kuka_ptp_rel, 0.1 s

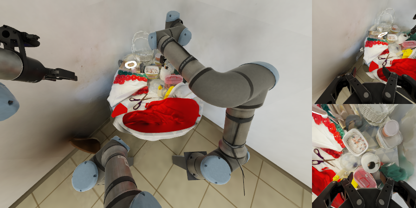R joints -66 -127 -58 -85 90 -24, 738 -126 207, 1 0 -100, 73 -68 1, 88. L joints -45 -54 -109 -85 69 42, 380 365 430, 50 -1 -86, -1 -100 0, 87. Camera 78 -5 762, 46 -4 -89, -3 -100 3

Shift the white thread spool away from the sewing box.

R: PTP_REL {A1 -0.02, A2 0.08, A3 -0.10, A4 0.07, A5 0.04, A6 -0.06}
